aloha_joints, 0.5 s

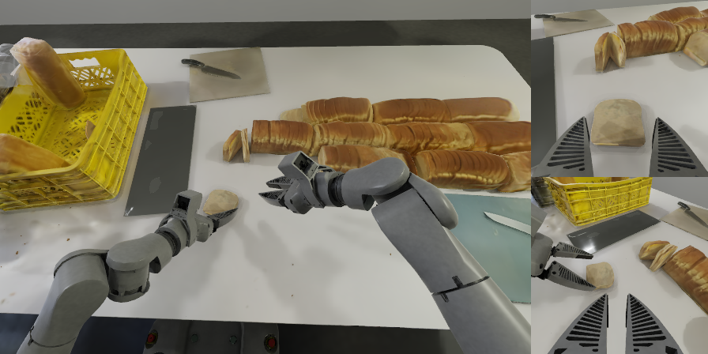R joints -41 -72 -15 -106 38 -33 50, 524 -232 150, 35 60 -72, 86 -51 0, 31. L joints 51 -3 33 -117 -24 70 35, 515 -76 60, 67 -22 -71, -31 -95 0, 110. Camera 226 -250 721, 51 4 -86, 3 -100 -3
[0.887, -0.054, 0.571, -2.038, -0.420, 1.223, 0.617, 0.92, -0.711, -1.258, -0.258, -1.852, 0.665, -0.583, 0.878, 0.26]

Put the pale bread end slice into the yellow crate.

[0.820, -0.033, 0.586, -1.892, -0.434, 1.110, 0.585, 0.93, -0.711, -1.258, -0.258, -1.852, 0.665, -0.583, 0.878, 0.27]
